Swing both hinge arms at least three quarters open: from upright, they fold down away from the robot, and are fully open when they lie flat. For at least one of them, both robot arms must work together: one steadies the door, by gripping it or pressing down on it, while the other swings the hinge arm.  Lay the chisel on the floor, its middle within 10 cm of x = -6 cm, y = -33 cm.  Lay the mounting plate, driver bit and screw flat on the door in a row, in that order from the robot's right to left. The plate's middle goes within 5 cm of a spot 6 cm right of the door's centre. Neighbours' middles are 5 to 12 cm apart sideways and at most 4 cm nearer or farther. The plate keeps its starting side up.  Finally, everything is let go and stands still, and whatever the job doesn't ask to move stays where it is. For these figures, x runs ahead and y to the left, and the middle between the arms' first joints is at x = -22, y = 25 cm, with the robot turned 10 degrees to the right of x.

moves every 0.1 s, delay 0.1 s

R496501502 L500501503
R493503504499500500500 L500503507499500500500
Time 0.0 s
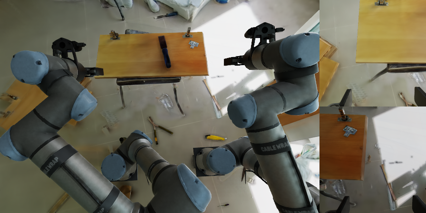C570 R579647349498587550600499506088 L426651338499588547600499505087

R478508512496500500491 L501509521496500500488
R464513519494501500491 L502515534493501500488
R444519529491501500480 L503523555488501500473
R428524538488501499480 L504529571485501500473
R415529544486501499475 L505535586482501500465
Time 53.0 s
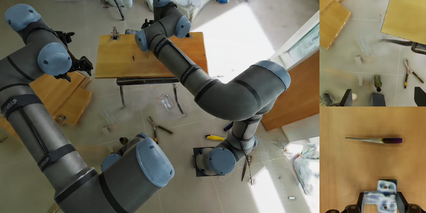C570 R502697403500600500499500600063 L412660338500600500595500531087

R500494500
R501483499
R502473499
R512459494
R521447489
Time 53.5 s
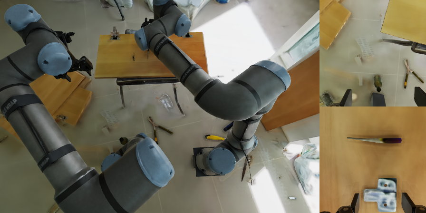C570 R502693402501600499499501600063 L412660338500600500595500531087

R541440479
R557437471
R571440464501500500506
R580445458501500500506
R585452455500500500512
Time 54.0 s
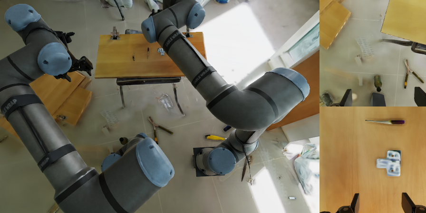C570 R516676395500600500499500600063 L412660338500600500595500531087

R588457454500500500512
R589462453500500500514
R589464453500500500513
R582468456500500500512
R576471459500500500512
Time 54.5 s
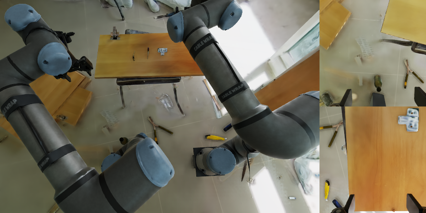C570 R542664381501600500499500600081 L412660338500600500595500531087

R559477468500500500507
R544483476500500500506
R528489485
R517493491
R509496495
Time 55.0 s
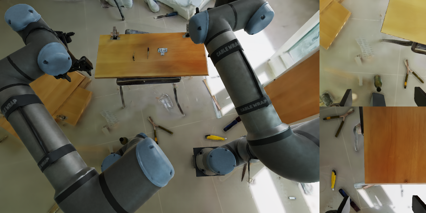C570 R556658373501600499499501600087 L412660338500600500595500531087

R505498497
R502499498
hold
hold
hold
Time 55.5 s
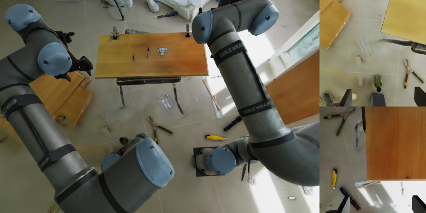C570 R558658372501600500499500600087 L412660338500600500595500531087

hold
hold
hold
hold
hold
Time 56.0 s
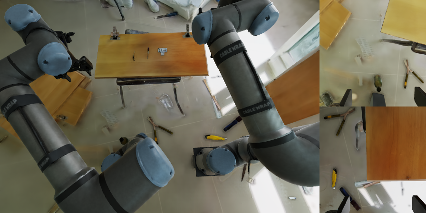C570 R558658372500600500499500600087 L412660338500600500595500531087

hold
hold
hold
hold
hold
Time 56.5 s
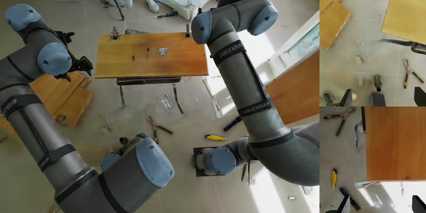C570 R558658372501600500499500600087 L412660338500600500595500531087

hold
hold
hold
hold
hold
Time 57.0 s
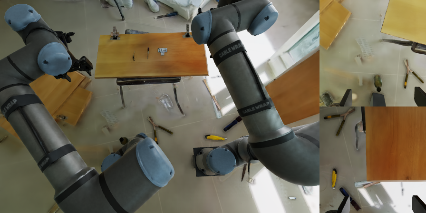C570 R558658372501600500499500600087 L412660338500600500595500531087

done
